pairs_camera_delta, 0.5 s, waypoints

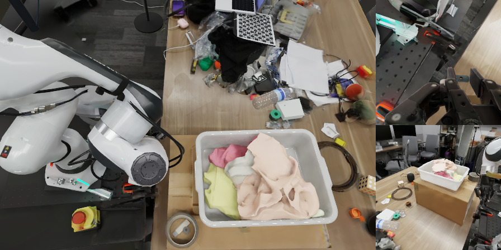R -144 53 798, -18 -8 98, 81 -57 10, 20. Camera 1008, 1 -46 -89

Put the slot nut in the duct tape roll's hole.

position x=+77 y=+96 z=-147 rotation rx=-20.4 ry=+11.3 rz=-28.1 grip=-20
